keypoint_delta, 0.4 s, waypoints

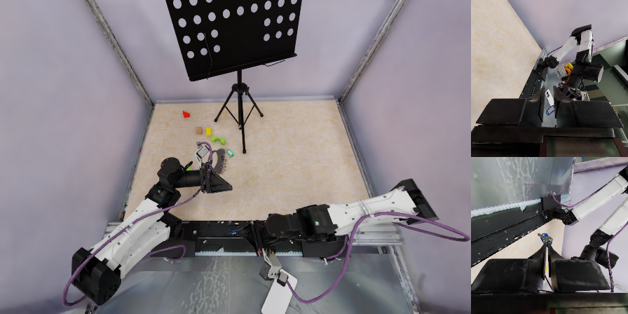R -4 682 81, -79 57 -24, -59 -81 2, 4. L -49 625 233, 99 7 10, 11 -85 -52, 17. Camera 860, -3 87 48, 100 4 0

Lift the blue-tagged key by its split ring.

R498472517477454475492457467 L487490467491480443505478427
